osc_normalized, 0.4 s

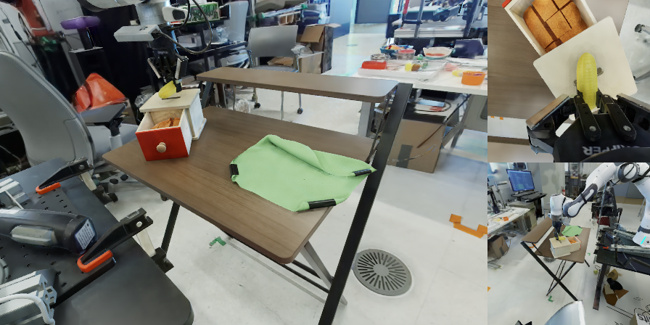R 667 280 139, 2 0 -100, -26 97 0, 24. Camera 295 -458 342, 54 66 -52, 73 -68 -10

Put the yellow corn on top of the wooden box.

[0.002, 0.005, -0.065, -0.001, 0.006, 0.005, 0.99]
